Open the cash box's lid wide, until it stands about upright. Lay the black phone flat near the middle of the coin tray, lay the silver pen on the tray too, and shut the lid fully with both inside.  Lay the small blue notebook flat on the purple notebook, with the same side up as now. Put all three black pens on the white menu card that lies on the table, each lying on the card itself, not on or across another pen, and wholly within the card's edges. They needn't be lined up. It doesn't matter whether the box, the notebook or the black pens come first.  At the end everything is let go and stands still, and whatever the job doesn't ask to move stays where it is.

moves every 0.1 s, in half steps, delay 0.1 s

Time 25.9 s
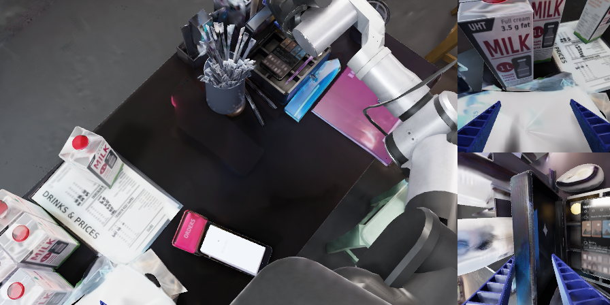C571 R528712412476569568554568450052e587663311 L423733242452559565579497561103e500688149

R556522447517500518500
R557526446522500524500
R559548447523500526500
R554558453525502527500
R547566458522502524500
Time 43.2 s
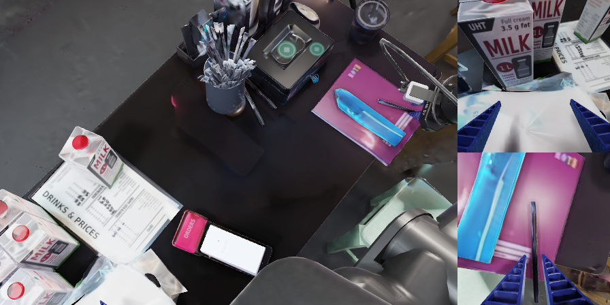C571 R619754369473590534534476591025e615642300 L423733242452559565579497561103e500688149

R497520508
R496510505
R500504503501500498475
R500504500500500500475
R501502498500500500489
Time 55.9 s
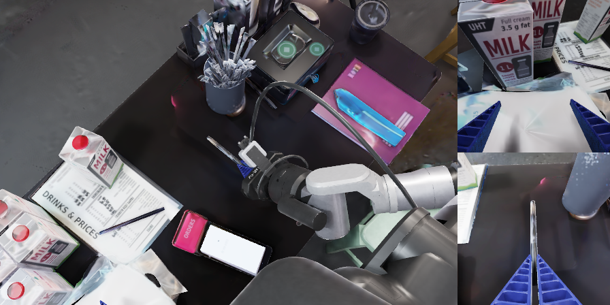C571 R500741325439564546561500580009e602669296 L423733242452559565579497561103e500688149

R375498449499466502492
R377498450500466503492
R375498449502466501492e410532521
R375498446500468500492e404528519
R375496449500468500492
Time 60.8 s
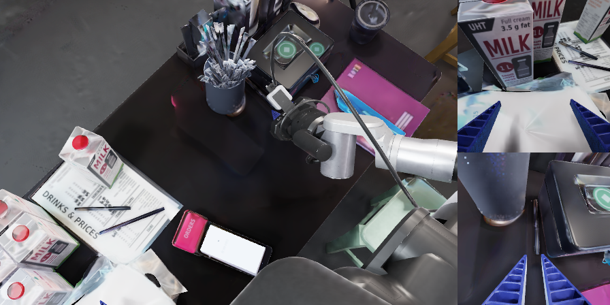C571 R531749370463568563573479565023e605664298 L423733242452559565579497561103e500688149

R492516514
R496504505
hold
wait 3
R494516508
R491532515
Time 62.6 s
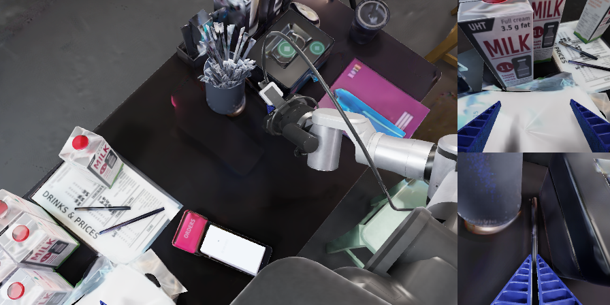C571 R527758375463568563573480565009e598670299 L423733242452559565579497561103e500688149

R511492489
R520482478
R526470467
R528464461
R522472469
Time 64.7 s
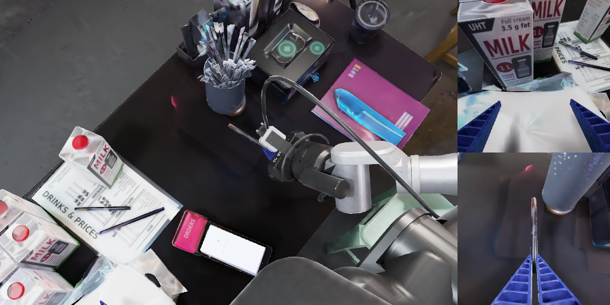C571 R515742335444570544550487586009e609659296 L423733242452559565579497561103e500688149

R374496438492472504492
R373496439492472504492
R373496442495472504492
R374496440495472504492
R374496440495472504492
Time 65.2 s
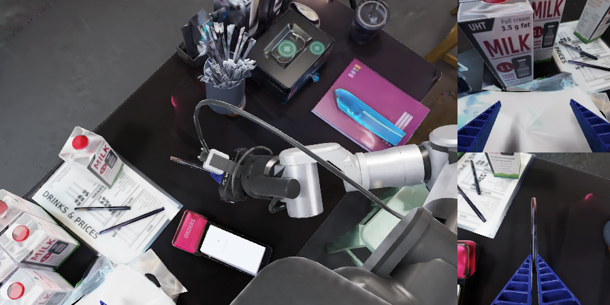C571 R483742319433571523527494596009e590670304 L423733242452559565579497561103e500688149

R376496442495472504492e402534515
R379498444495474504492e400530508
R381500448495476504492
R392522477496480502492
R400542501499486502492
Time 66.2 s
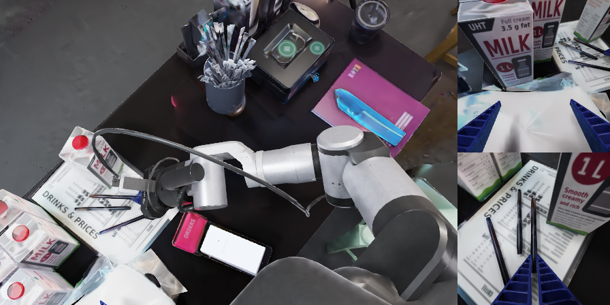C571 R441755310428569501502500600009e550677306 L423733242452559565579497561103e500688149

R498514499
R498504499500498500514
R498500499500498500510
R498500499500498500507
hold
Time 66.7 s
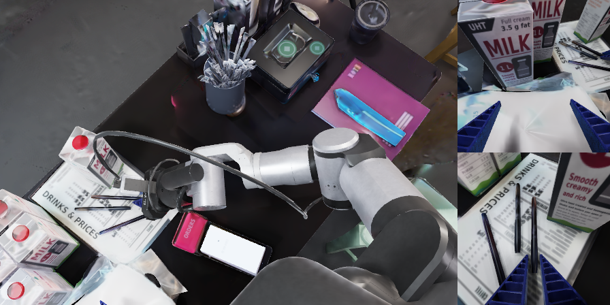C571 R441757310428570501501500600019e549677306 L423733242452559565579497561103e500688149

hold
hold
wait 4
R510478500
R519458502
R539444505
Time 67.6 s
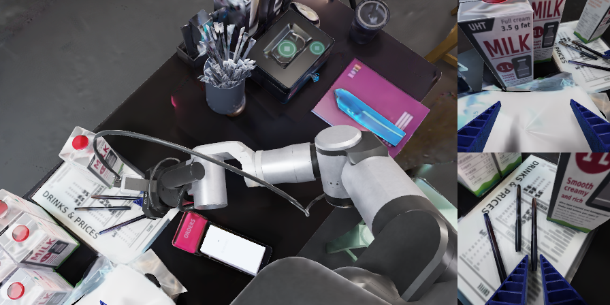C571 R442754310428570501501500600019e552676307 L423733242452559565579497561103e500688149

R558440507
R585440518500500500512
R597440522499500502512
R597452525500500500535
R587460522500500500530
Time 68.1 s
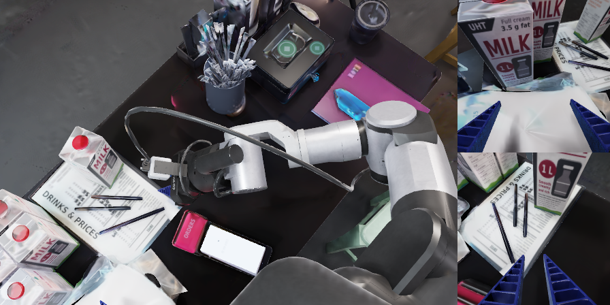C571 R464739316428570501501500600042e573667315 L423733242452559565579497561103e500688149

R560474514499500502528
R540484511499500502514
R519492502500500500507
R506496502e506504495
hold
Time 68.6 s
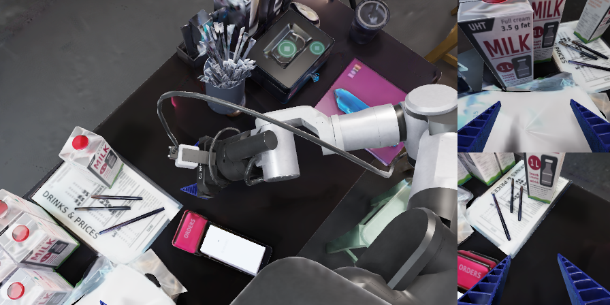C571 R473735319428569501501499600070e583659317 L423733242452559565579497561103e500688149

hold
hold
hold
hold
hold
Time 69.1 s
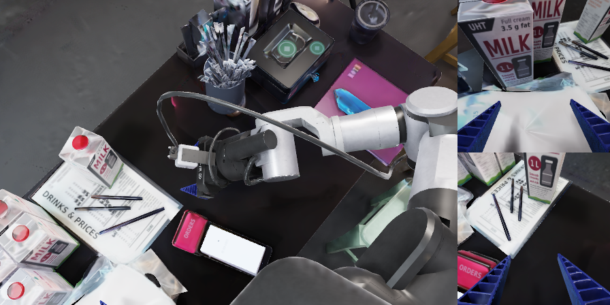C571 R473735319428569501501500600070e584660316 L423733242452559565579497561103e500688149

hold
hold
hold
hold
hold
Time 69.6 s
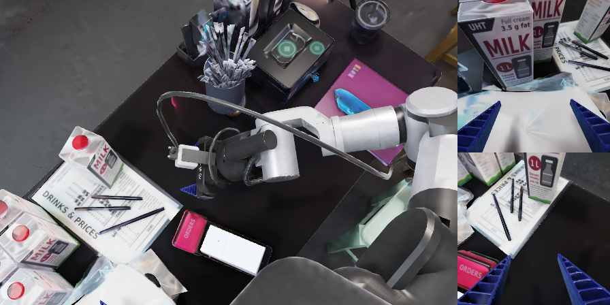C571 R473735319428569501501500600070e584660316 L423733242452559565579497561103e500688149

hold
hold
hold
hold
hold
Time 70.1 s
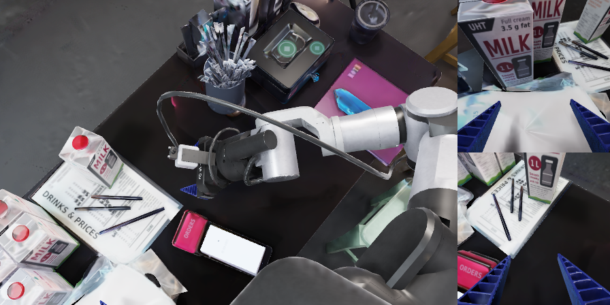C571 R473735319428569501501500600070e584660316 L423733242452559565579497561103e500688149

done
